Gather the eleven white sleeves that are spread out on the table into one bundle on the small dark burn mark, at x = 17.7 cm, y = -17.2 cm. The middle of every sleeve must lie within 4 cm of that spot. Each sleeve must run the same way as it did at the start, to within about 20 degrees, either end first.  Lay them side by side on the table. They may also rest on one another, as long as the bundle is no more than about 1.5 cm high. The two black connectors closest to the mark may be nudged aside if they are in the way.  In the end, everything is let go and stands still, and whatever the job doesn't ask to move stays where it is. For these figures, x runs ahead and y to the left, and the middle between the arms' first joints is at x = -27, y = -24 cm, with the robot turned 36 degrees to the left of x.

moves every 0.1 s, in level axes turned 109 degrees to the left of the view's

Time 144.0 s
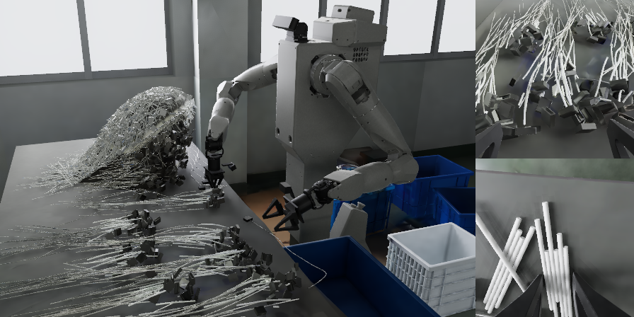C566 R561681308500600500400500493028e650594256 L403646310498538593600502501089e437632156

hold
hold
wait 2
R499497501
R500495501
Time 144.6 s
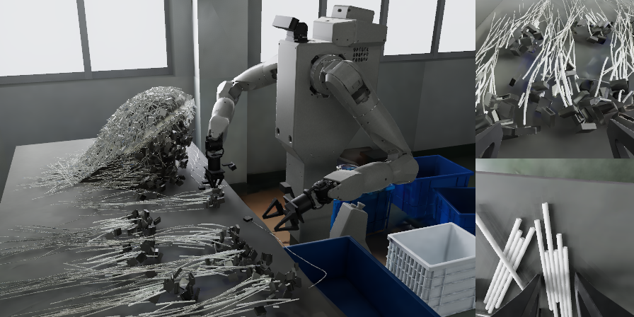C566 R561681308500600500400500492030e651593256 L403646310498538593600502501089e437632156

R500490500
R500485500
R503475502
R505468504
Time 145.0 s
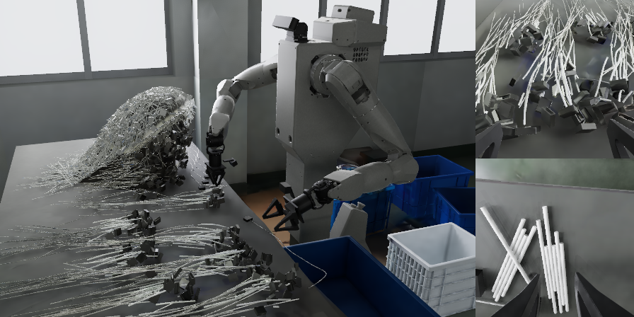C566 R561675307500600499400500492030e653591255 L403646310498538593600502501089e437632156

R519464504501501500510
R531463503501501500510
R547470502501501499516
R556478503501501499512
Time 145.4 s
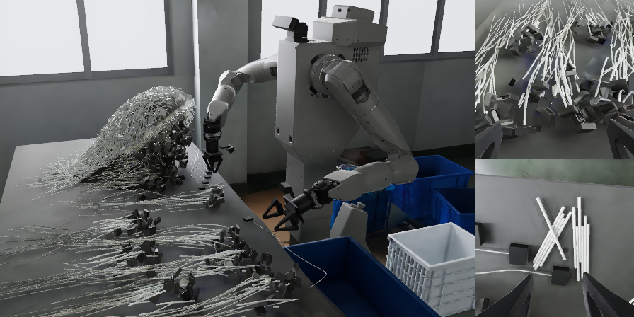C566 R573662307499600500400499492046e660581249 L403646310498538593600502501089e437632156

R553487501500501499507
R548492501
R528496502
R510497502
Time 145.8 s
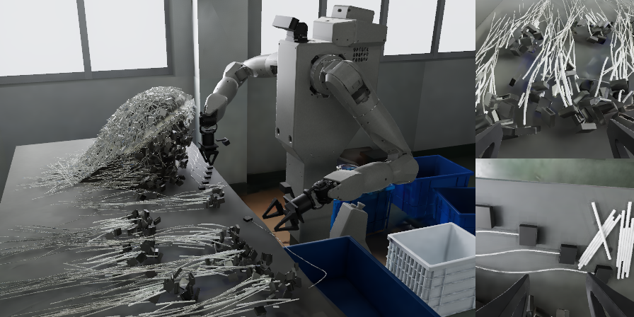C566 R588660307500600499400500494050e667573240 L403646310498538593600502501089e437632156

R500499502
R499499502
R499499502
R500499502
R500499502
hold
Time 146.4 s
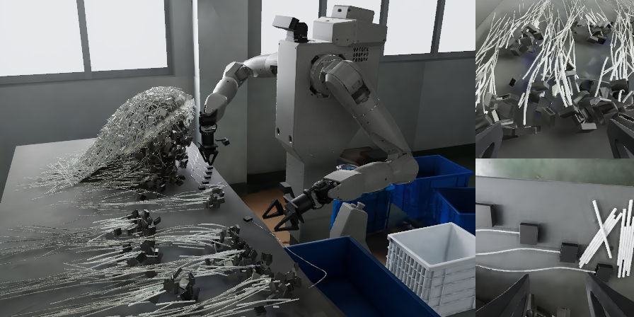C566 R588659307500600499400500494050e667573240 L403646310498538593600502501089e437632156

hold
hold
hold
hold
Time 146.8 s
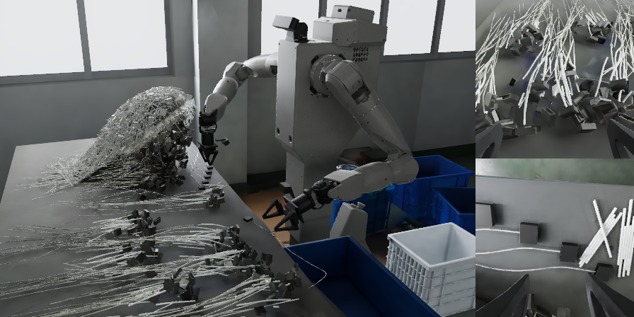C566 R588659307500600499400500493050e667573240 L403646310498538593600502501089e437632156

hold
hold
hold
hold
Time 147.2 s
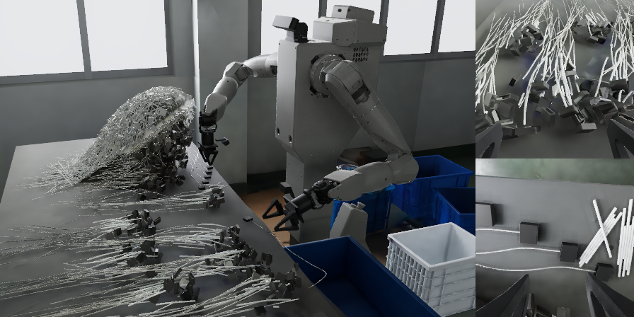C566 R588659307500600499400500493050e667573240 L403646310498538593600502501089e437632156

hold
hold
hold
hold
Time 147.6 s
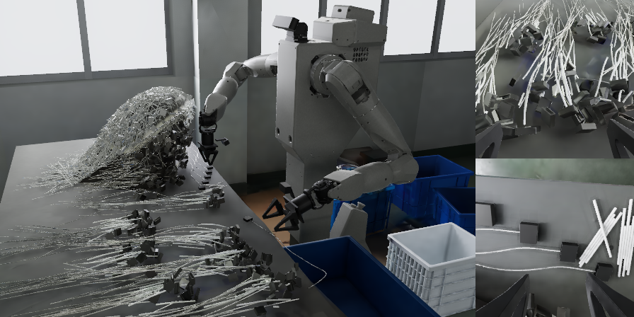C566 R588659307500600499400500493050e667573240 L403646310498538593600502501089e437632156

done
